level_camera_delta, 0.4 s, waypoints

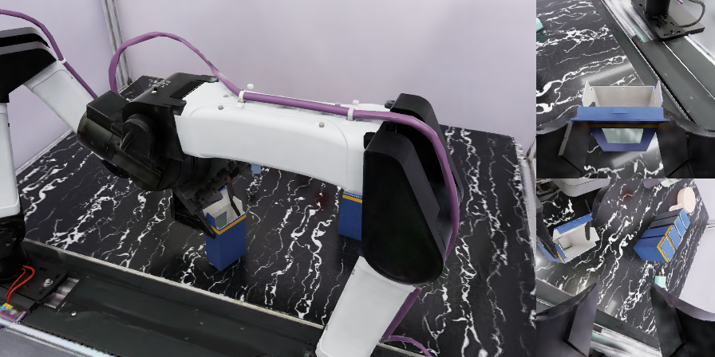R -57 414 516, 22 56 80, 74 -63 23, 55. L -77 548 570, 73 11 -68, -68 0 -73, 62. Camera 651, 0 63 78, 100 0 0

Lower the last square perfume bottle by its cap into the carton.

R520503567484510512500 L494509505495500494495
